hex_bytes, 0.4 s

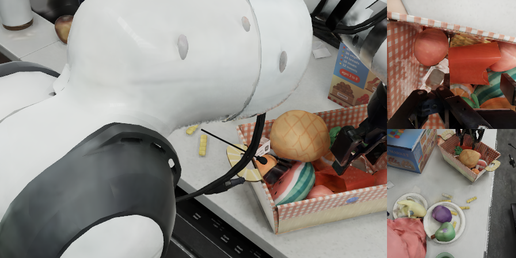R 255 545 518, -19 97 13, -89 -11 -44, 64. Camera 632, 0 67 74, 100 0 0

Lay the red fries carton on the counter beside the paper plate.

81281191E7D580980A43D
